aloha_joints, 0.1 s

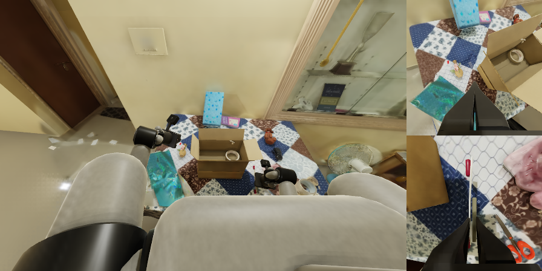R joints 32 10 12 -126 11 76 -6, 368 -243 52, 33 9 -94, -17 -97 -15, 12. L joints 13 29 6 -142 0 76 -43, 497 183 266, 54 -42 -73, -50 -86 12, 0. Torso joints 720. Base. Camera 63 60 746, 70 0 -72, 0 -100 0
[0.221, 0.498, 0.113, -2.481, 0.009, 1.318, -0.759, 0.00, 0.550, 0.170, 0.217, -2.202, 0.186, 1.327, -0.097, 0.13, 0.720, 0.000, 0.000, 0.000]

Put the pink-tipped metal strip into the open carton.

[0.221, 0.498, 0.113, -2.481, 0.009, 1.318, -0.759, 0.00, 0.550, 0.365, 0.304, -2.291, 0.250, 1.278, -0.269, 0.00, 0.720, 0.000, 0.000, 0.000]
